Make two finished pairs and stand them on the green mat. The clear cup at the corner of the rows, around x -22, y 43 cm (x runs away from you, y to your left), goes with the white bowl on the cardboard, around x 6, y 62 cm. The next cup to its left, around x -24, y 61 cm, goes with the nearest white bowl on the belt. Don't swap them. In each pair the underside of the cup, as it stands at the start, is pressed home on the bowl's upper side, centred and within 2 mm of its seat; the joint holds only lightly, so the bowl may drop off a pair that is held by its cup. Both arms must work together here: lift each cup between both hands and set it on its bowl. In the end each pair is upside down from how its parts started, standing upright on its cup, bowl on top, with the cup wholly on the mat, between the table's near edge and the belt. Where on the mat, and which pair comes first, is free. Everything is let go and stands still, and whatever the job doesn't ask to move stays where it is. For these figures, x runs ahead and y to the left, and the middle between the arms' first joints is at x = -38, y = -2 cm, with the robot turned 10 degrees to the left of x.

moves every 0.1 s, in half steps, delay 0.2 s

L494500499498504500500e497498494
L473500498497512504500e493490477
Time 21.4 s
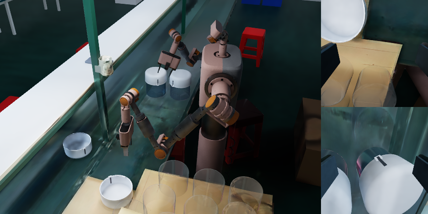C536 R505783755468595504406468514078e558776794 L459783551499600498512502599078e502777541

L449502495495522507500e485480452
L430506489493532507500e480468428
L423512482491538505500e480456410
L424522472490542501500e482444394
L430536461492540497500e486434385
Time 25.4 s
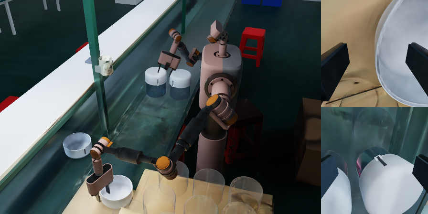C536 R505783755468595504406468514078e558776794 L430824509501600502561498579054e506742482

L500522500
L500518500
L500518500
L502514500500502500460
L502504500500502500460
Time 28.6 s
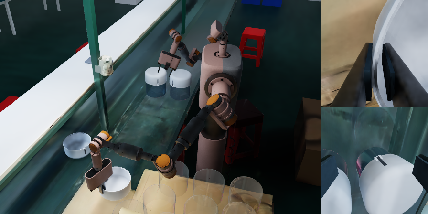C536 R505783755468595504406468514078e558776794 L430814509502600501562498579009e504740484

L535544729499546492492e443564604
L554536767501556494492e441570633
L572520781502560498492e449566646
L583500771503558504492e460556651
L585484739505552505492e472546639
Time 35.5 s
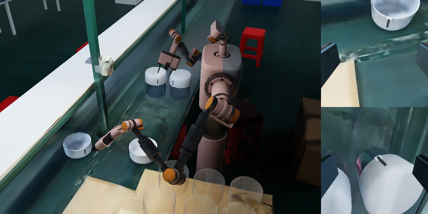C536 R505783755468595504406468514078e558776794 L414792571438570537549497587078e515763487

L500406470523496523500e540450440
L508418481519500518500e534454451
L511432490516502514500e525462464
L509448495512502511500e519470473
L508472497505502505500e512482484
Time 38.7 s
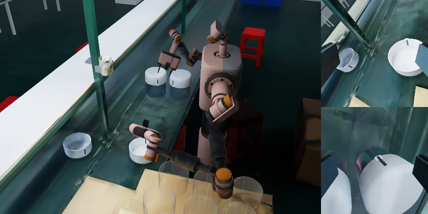C536 R505783755468595504406468514078e558776794 L480766564476555580591541498078e561729453

L589614411437522482500e488478500
L572594404440518486500e486482500
L557576401444514487500e484486502
L544556405450510491500e484492502
L531540413457506494500e488494502
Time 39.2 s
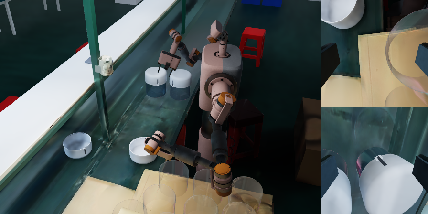C536 R505783755468595504406468514078e558776794 L502794542501591541592516464078e559723453

L520528427463504497500e490496501
L514518442471504498500e492498501
L508510457480502499500e494500501
L503506475488500500500e498500500
L501502492e500500500
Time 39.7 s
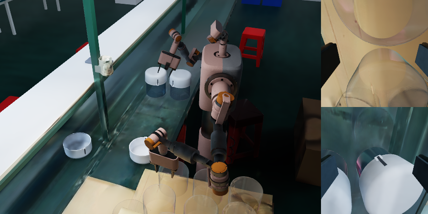C536 R505783755468595504406468514078e558776794 L507801524505599512591500458078e557722453

hold
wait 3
R500500502e503500504
R497498508498500502500e512496511
R496496517499500504500e525492521
R496496527499500506500e539488533
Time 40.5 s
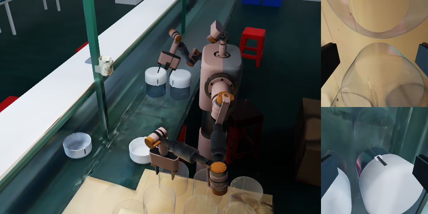C536 R505783756468594504407467514078e559776795 L507801523505599510591499458078e556722453

R495492537497500510500e552482543
R494488545498502512500e565476552
R495480551498502514500e574466557
R496472557498500516500e585458559
R498464561500500518500e595446562
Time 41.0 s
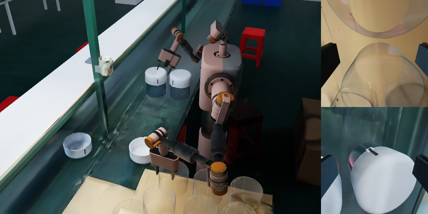C536 R503781763460591501410460515078e571771804 L507801523505599510591499458078e556722453

R498454563501500520500e601434559
R500442563503498522500e606422556
R502428558505496524500e608408550
R501416550507496523500e607394542
R502404542507494525500e606380534
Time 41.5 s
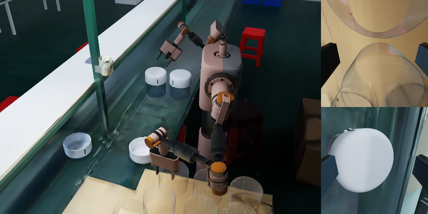C536 R502769777443582500418444513078e595755818 L507801523505599510591499458078e556722453

R500394532510492527500e604372522
R498386518512492527500e594360510
R499380504513490524500e580358497
R494376483513486524500e571352484
R490376467515484524500e561346472
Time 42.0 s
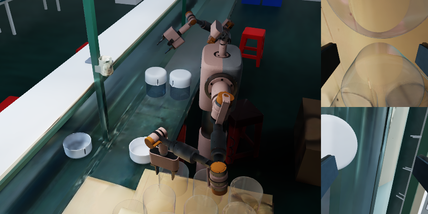C536 R501739784424564500436424501078e621720824 L507801523505599510591499458078e556722453

R487380449515482522500e549344461
R485386433515480520500e536346451
R483394422515480520500e524352440
R480406410515480518500e511360434
R478418400514478516500e501370429
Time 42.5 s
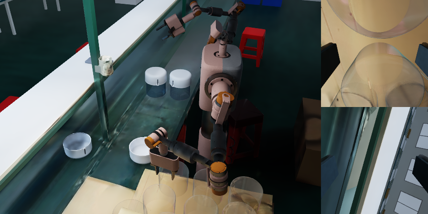C536 R498711771413549493453413484078e633686816 L507801523505599510591499458078e556722453

R480432396514478514500e492382426
R482444395512480513500e486394425
R482456397509480509500e480406426
R485466403507482507500e478420430
R486474413505486507500e477434436
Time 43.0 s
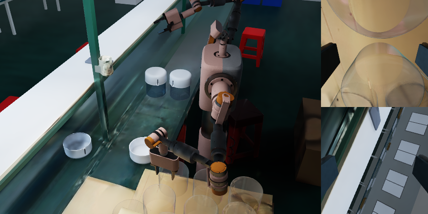C536 R492691743409537479471411466078e632655797 L507801523505599510591499458078e556722453

R490482425505486505500e478446444
R492490439504488503500e482458454
R492494457502494502500e485470466
R497498474e491484481
R499500490e497494492
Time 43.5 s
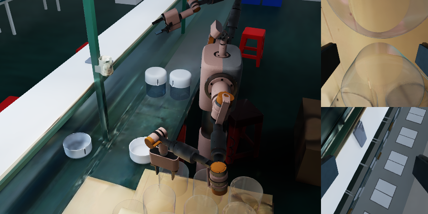C536 R490686725410534471479411460078e628642785 L507801523505599510591499458078e556722453

hold
hold
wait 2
R498504498e495500505
R493518493499498496500e482496502
R488536485503498492500e466486499
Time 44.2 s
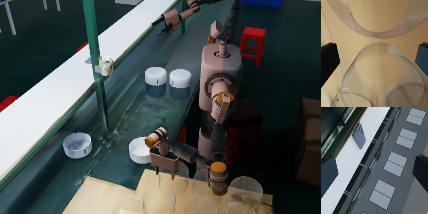C536 R489686724410534471480411460078e625640783 L507801523505599510591499458078e556722453

R481554480502498484500e447480493
R478570473506496481500e426476492
R475588467501498478500e408474488
R474602457503496475500e389476487
R475614449502494473500e373484485
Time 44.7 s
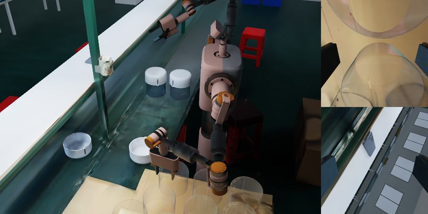C536 R485701719416546470468415459078e610636782 L507801523505599510591499458078e556722453

R480624440502494471500e360494483
R487632431500492470500e348506482
R491636420498490470500e342522479
R500640411494492471500e336540478
R511640402490492471500e335558476
